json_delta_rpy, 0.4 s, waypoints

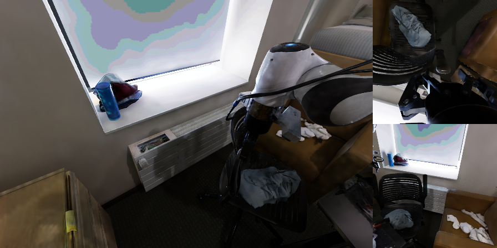R 326 606 146, -1 -1 -100, -74 67 0, 88. Camera 25 890 570, 74 -15 -66, -18 -98 2

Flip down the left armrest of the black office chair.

{"arm": {"position": {"x": 10.6, "y": 19.4, "z": -6.8}, "rotation": {"roll": -0.4, "pitch": 0.3, "yaw": -0.4}}}
